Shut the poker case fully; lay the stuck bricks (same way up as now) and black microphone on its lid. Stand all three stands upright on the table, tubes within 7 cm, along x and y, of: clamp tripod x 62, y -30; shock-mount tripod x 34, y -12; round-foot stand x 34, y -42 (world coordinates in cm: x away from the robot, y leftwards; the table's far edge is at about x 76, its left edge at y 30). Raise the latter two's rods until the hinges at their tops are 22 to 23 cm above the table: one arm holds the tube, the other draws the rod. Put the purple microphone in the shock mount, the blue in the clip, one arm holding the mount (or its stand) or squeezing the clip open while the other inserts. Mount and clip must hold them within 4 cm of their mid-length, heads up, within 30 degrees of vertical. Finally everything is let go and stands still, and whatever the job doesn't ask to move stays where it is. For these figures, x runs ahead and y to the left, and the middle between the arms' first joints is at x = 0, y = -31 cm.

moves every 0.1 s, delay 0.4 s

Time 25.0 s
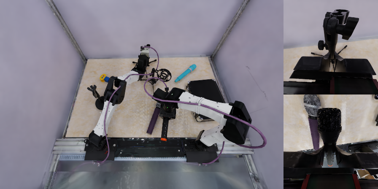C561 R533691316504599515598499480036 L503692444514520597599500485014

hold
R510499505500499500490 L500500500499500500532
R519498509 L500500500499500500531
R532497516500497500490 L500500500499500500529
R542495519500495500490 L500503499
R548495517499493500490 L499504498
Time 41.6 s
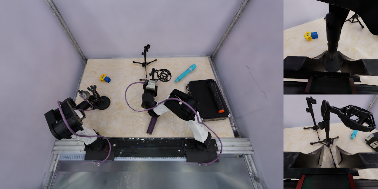C561 R515691379526501596596498474042 L423694356563515576577497436044

R498501516 L500500500500500500460
R499502525 L500500500500500500468
R502505531 L500500500500500500484
R508507533498500497500 L500500500499500500484
R509507532497499497500 L500500500499500500484
R507507528497498497500
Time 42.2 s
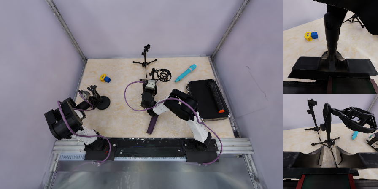C561 R513690383527500596596501473042 L423694356564515576577499436017

R506506525498497498500
R503506518498497499500 L500492500
R502507511498497499500 L500485500
R501506506498498499500 L499471501
R500504504 L499461502
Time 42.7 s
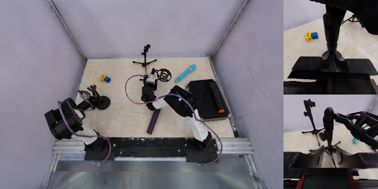C561 R516690392529500596596499471042 L423694356564515576577499436017

R500504504 L498461505504502501490
R500504504 L497457507508503503490
R501503504 L497459507508503503490
R501503503 L497459507508503503490
R502502502 L496458508510504504490
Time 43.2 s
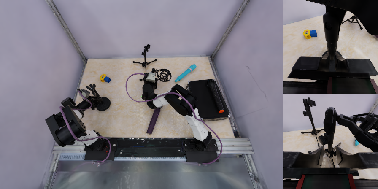C561 R516691394528501596596497472042 L424690354562519576579491439017

L496460508511504504490
L497464508511504504490
L497465507511504504490
L497464507511504505490
L496461508512504505490
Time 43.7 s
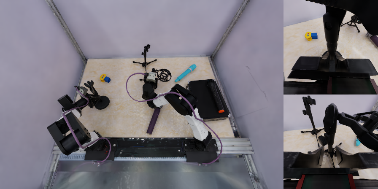C561 R516692395527502596596497473042 L424684354561520576579489439017

L496461509512504506490
L496465508512504506490
L496469508512504506490
L496471508513504506490
L496472508513504506490
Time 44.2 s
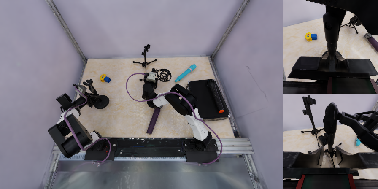C561 R516692395527502596596497473042 L424681354562520576579487440017

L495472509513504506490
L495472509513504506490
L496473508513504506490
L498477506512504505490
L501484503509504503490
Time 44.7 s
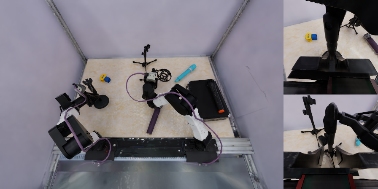C561 R516692395527502596596497473042 L424680354562520576579486440017

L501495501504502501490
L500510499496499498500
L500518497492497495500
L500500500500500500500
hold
